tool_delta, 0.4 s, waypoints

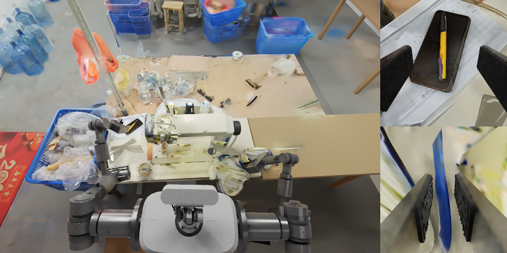R 387 1284 503, -45 87 21, 69 20 69, 19. L -459 1214 782, 29 80 53, 88 0 -48, 60. Camera 1316, 1 84 54, 100 -1 0

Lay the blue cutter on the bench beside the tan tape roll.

R498500504500500500499 L503502501499500500499
